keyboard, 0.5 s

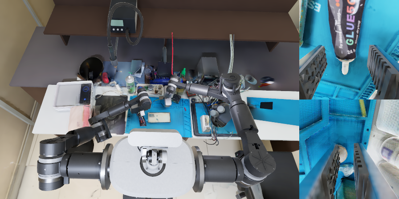R 150 1237 669, -1 96 26, -5 -26 96, 14. L -45 1214 543, -6 100 -6, -94 -7 -35, 42. Camera 1270, 2 88 48, 100 -2 0

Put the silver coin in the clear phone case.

R> d6 r7 s8 k14 q2 l1 z19 L> r11 w1 x1
